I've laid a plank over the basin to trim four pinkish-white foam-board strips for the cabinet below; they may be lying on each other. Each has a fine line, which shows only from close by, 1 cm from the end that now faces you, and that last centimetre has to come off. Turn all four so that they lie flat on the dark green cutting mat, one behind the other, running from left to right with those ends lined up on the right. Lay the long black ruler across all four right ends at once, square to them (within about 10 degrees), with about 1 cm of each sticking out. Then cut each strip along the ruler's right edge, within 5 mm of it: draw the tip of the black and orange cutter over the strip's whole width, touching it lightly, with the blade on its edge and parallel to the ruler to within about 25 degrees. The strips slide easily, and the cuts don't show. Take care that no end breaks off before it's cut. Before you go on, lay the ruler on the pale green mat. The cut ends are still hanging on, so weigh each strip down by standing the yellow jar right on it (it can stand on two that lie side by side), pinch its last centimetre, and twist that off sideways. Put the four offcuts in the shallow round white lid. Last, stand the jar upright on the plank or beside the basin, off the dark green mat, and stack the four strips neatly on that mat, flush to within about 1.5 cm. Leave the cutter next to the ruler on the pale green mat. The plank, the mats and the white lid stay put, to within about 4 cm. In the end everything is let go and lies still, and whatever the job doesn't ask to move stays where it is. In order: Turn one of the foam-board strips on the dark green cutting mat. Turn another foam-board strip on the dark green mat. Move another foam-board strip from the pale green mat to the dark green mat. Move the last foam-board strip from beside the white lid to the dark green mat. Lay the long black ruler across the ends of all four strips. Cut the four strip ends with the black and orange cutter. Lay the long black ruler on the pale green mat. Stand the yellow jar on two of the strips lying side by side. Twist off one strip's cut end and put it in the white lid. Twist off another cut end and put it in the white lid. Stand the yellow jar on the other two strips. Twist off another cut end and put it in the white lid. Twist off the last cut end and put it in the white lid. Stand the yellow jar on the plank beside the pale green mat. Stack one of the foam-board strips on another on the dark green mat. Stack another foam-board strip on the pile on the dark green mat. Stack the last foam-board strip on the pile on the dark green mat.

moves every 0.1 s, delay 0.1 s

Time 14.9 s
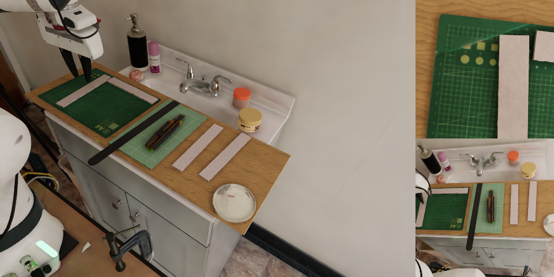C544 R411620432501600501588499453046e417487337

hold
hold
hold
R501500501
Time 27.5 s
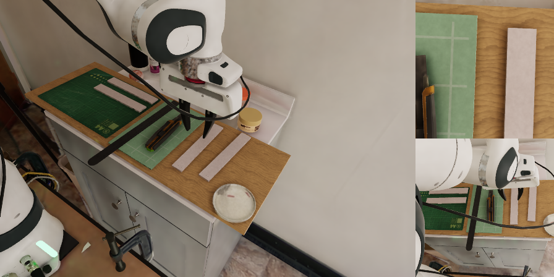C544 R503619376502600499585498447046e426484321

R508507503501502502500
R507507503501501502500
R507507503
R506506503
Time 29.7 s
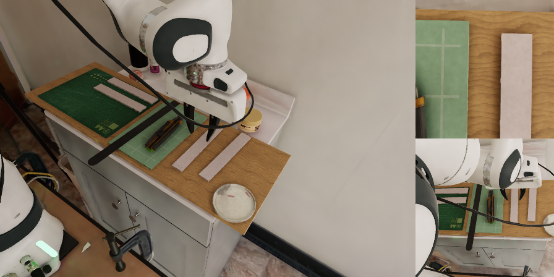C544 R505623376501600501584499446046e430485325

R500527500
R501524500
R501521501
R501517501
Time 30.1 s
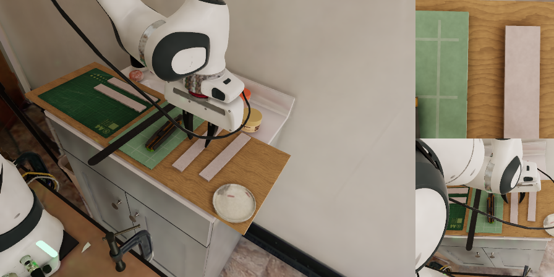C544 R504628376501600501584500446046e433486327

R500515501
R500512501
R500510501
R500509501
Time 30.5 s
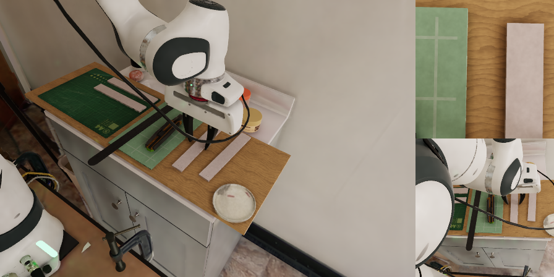C544 R504629376501600501584500446046e434487328

R501509501
R501508501
R501507500
R502504501
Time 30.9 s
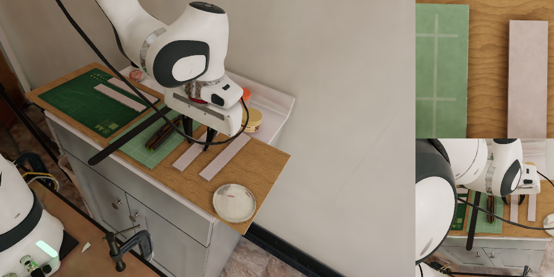C544 R504631376500600500584500446046e435487328

R502501501
R503498501
R502499501
hold
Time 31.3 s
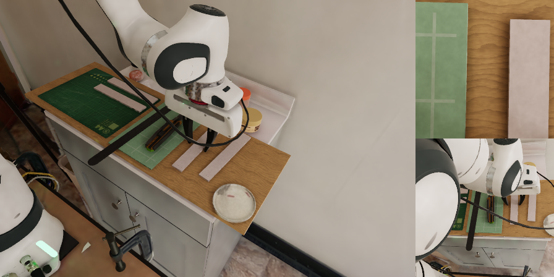C544 R504632376500600500584500446046e436487329

hold
hold
hold
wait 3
R499499499500501501477
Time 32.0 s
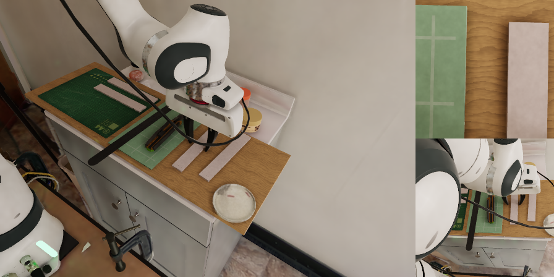C544 R505632377500600500584500446046e436487329

R499499499500501501477
R499499499500501501489
R499499500500500500494
R499499500500500500494
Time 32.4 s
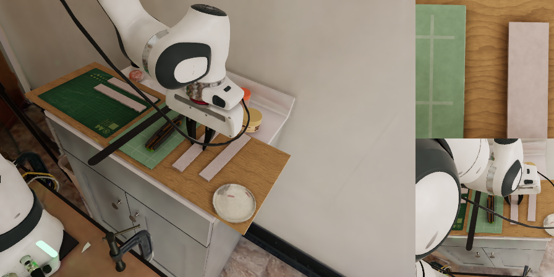C544 R505632376500600500584500445029e436487329

R499499500500500500494
R499499500500500500504
hold
R499490500
R499481500
R488468505500493500500
R477457511501487499500
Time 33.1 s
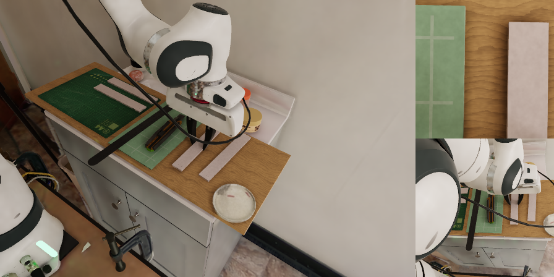C544 R505630377499600499584500446029e434487328

R457462520501474499500
R440472526502464499500
R428485527502458499500
R423493526501456499500
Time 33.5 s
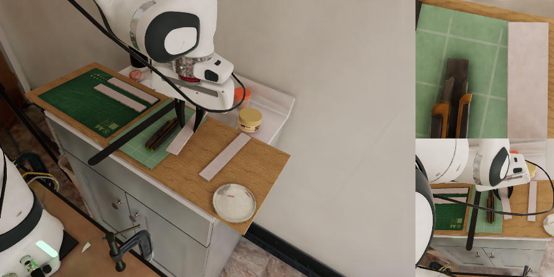C544 R492622386499600499596500471029e426485324

R424496525502455499500
R427496525502455499500
R430495526503455499500
R431495527504455499500
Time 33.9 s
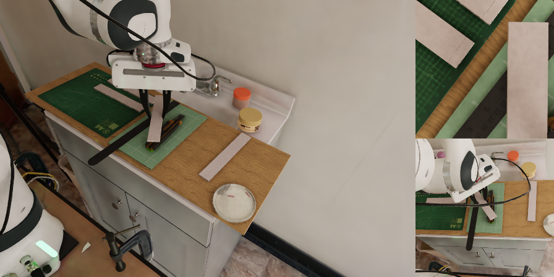C544 R469622395499600497599501516029e420484321

R431495528504455500500
R431496529504455500500
R434496528504457500500
R437497527504459500500
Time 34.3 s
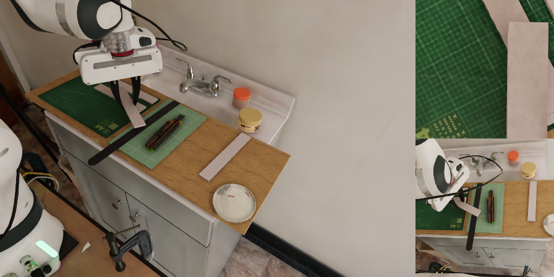C544 R448621405500600497582502557029e416484321

R448500523504465500500
R458504520503470501500
R474512514503479501500
R486520510502486501500
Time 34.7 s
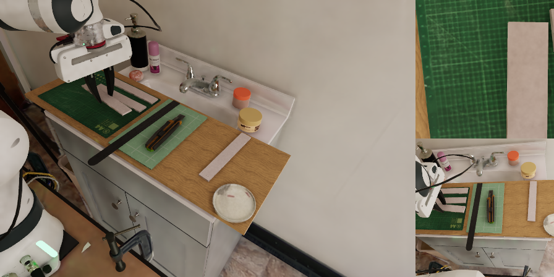C544 R433621410501600498560501580029e415484322

R495524507502492501500
R499525505502495501500
R501521504502496501500
R502517503502496500500
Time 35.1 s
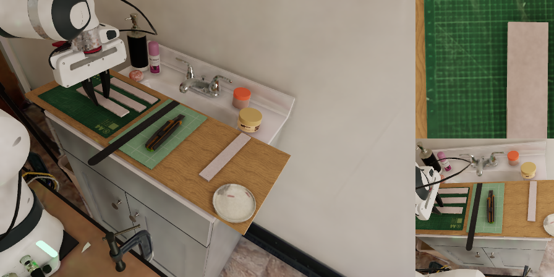C544 R431627411499600499558501582029e417484326

R503512502502496499500
R504510502502496499490
R505507502502496499490
R505505502502496499504
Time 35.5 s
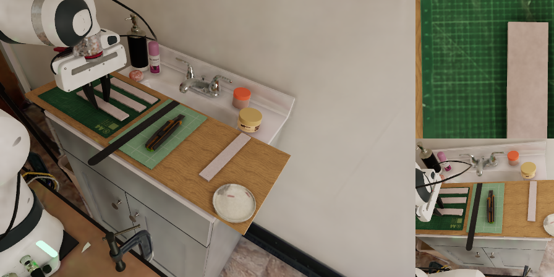C544 R430629412499600499558502582029e418485329

R505504502502496499500
R505504502502496499500
R505504502502496499490
R505504502502496499490
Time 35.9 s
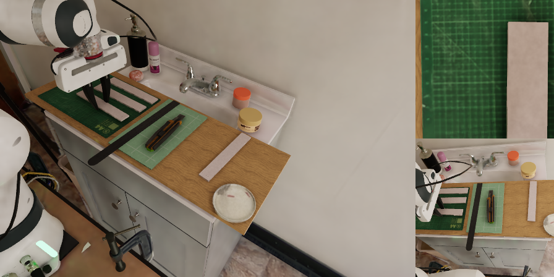C544 R430629412499600499557502582029e418485329

R505504500501497499504
R504504499
R502502498
R500501498500499499490
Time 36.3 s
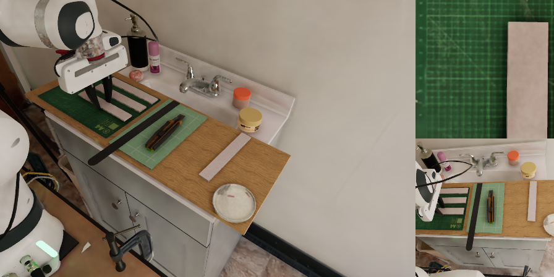C544 R432630412499600500555501583030e418485330

hold
R499499499500500499504
hold
hold
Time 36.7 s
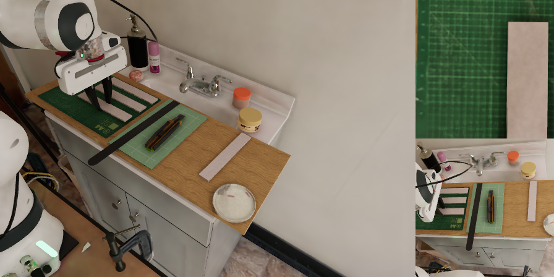C544 R431631412500600500554500584029e418485331

R501498500500502500490
hold
R500498500500502500504
hold
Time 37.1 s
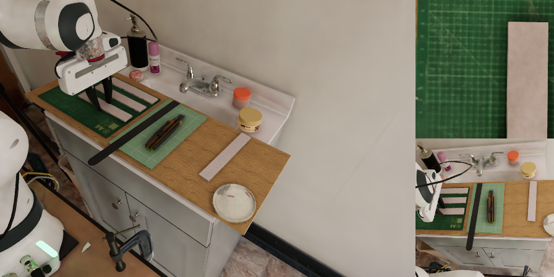C544 R432631412500600500554500584029e418485331

R499498500500501500490
hold
R499498500500500500504
R499498500500500500514
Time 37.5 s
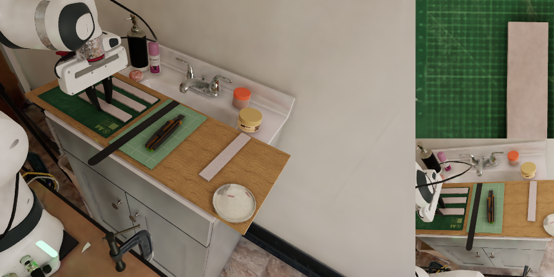C544 R432631412500600500555500584029e418485331

R499498500500500500508
hold
hold
hold
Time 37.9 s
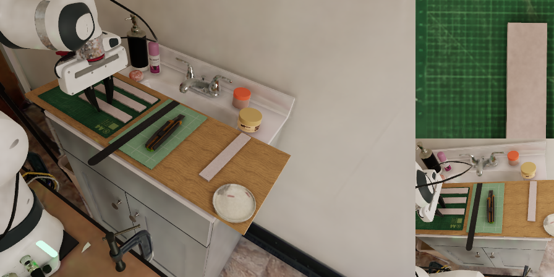C544 R432631412500600500555500583038e418485330

hold
hold
R499490499
R499481499
R514472491500508500509
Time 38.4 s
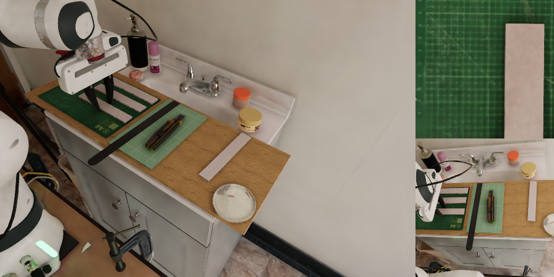C544 R432629412501600500555500583038e417485328

R528465485500515501509
R551473474501527501505
R569483465501536501500
R579494457501541502500
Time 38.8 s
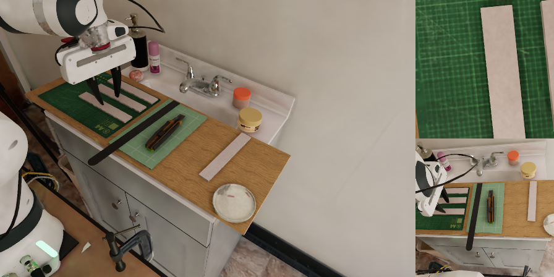C544 R444620408502600500571498570046e416484321

R582502454500543502500
R581504454500543502500
R580504456500543502500
R580504457499543501500
